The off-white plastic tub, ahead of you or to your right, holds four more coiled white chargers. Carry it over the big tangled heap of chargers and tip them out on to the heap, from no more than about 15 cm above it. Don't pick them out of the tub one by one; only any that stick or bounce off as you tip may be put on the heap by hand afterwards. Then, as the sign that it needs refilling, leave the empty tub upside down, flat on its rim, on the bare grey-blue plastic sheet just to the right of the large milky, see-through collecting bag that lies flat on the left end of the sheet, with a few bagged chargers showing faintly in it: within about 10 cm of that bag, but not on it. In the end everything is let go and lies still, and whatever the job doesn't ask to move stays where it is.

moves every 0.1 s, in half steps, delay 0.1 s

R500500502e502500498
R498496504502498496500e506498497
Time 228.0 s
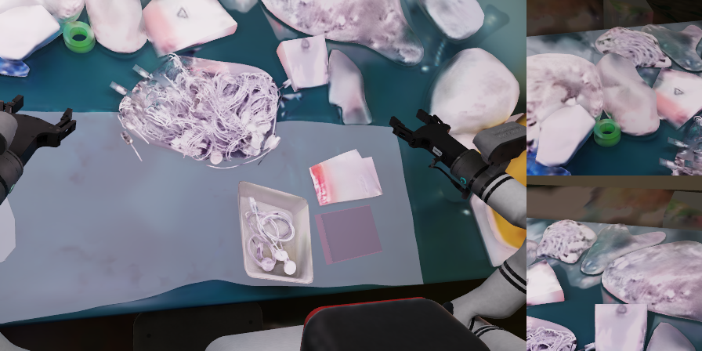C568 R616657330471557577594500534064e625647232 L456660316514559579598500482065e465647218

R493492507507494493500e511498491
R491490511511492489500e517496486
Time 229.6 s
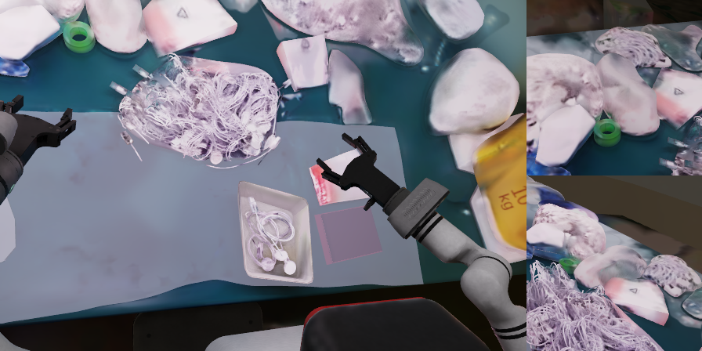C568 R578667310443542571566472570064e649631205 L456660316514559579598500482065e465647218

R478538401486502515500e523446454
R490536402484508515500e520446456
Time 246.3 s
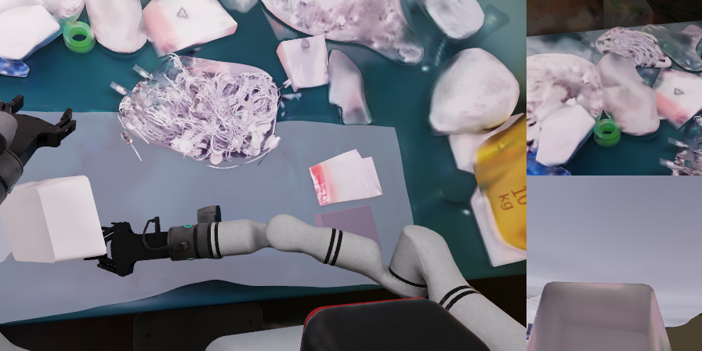C568 R473687264407536492514513402012e598641256 L456660316514559579598500482065e465647218

R490508497e488496503
R496506504
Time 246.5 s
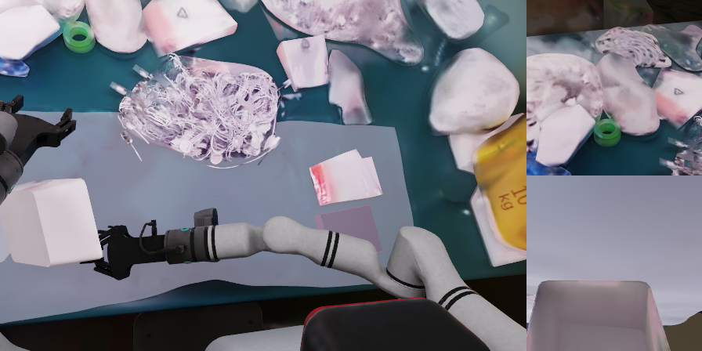C568 R472687263407535492514513402013e597641256 L456660316514559579598500482065e465647218

R499506506
R502508504
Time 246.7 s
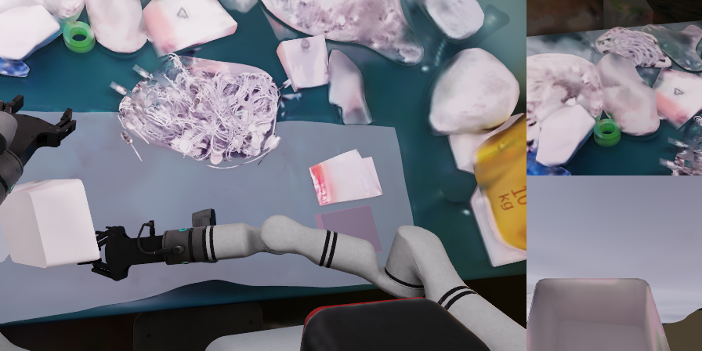C568 R471687262407535491514512402013e596641256 L456660316514559579598500482065e465647218

R502506504
R501506506
R501506506
R501506506
R502506504
R511512507496502500490
R523516510494504501490
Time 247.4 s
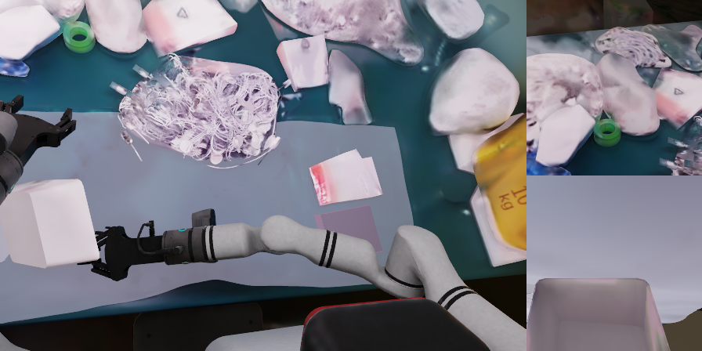C568 R471687262407535491514513402013e596641256 L456660316514559579598500482065e465647218

R525520511492504501490
R521520508492504501490
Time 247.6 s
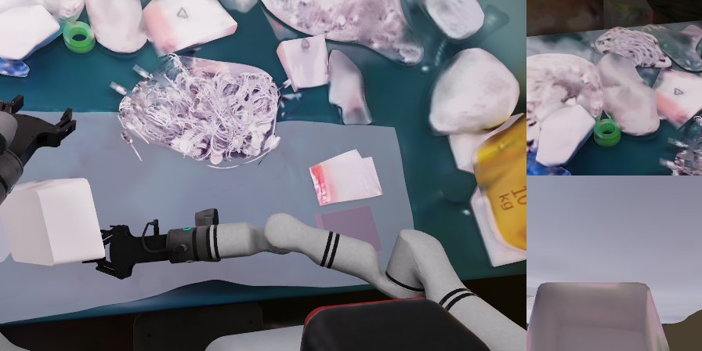C568 R473688263406534491513512402013e597642254 L456660316514559579598500482065e465647218

R514514505494502499540
R508510503496502500540e505496509
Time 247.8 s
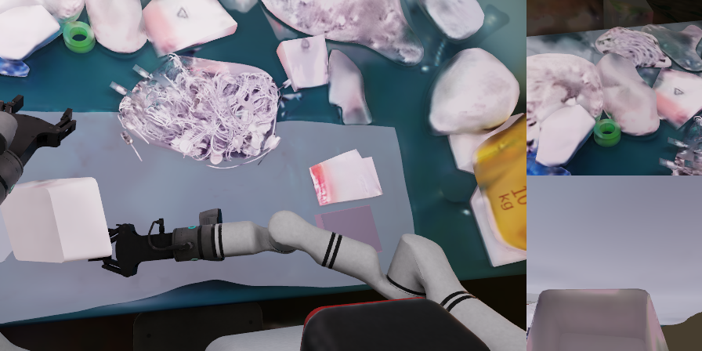C568 R475690264406533491513510401015e598643253 L456660316514559579598500482065e465647218

R504504500498500500540
R502500496496500500525
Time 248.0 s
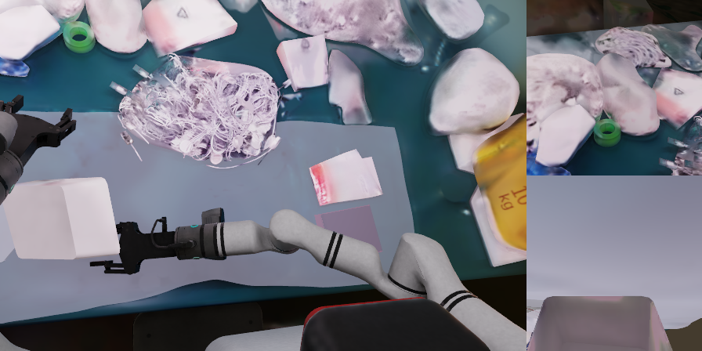C568 R476691265406534492512510401038e599643253 L456660316514559579598500482065e465647218

R510506499496500496512
R518510500497500492505
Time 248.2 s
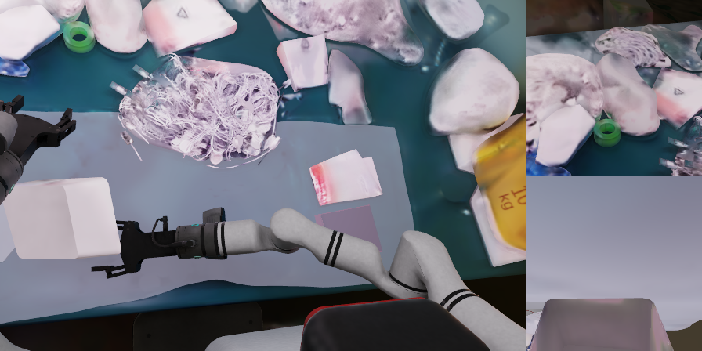C568 R476691266406534493511510401059e599642254 L456660316514559579598500482065e465647218

R532528505496500483500
R545544510496502478500
